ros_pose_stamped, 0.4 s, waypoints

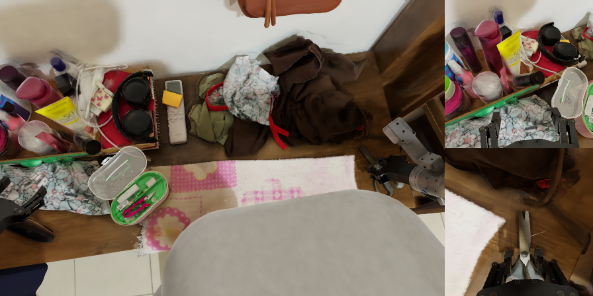R 244 -356 17, 38 20 -90, 47 -88 0, 33. L 258 435 198, 77 -31 -56, -36 -93 3, 72. Camera 118 54 896, 24 -3 -97, -12 -99 0
right_pose: {position: {x: 0.2436, y: -0.3557, z: 0.0165}, orientation: {x: -0.947, y: -0.235, z: -0.212, w: 0.052}}
right_gripper: {position: 0.0327}
left_pose: {position: {x: 0.2576, y: 0.4350, z: 0.1977}, orientation: {x: 0.870, y: -0.154, z: 0.458, w: 0.100}}
left_gripper: {position: 0.0724}

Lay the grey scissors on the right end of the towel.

right_pose: {position: {x: 0.2464, y: -0.3571, z: 0.0187}, orientation: {x: -0.947, y: -0.234, z: -0.213, w: 0.050}}
right_gripper: {position: 0.0319}
